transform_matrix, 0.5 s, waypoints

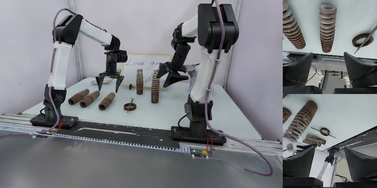R 223 -154 161, 13 30 -95, -87 -42 -26, 81. L 242 138 91, -10 7 -99, 8 -99 -8, 82. Camera -598 -197 403, 92 17 -36, 18 -98 0
right matrix: 0.477 -0.869 0.133 0.223 -0.855 -0.425 0.297 -0.154 -0.202 -0.256 -0.946 0.161; gripper: 0.081
left matrix: 0.992 0.075 -0.104 0.242 0.082 -0.994 0.067 0.138 -0.099 -0.075 -0.992 0.091; gripper: 0.082

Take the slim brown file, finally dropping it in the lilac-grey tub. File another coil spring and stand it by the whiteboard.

right matrix: 0.713 -0.626 0.315 0.198 -0.683 -0.722 0.112 -0.112 0.157 -0.295 -0.943 0.157; gripper: 0.082
left matrix: 0.962 0.021 -0.273 0.237 0.023 -1.000 0.005 0.150 -0.272 -0.011 -0.962 0.097
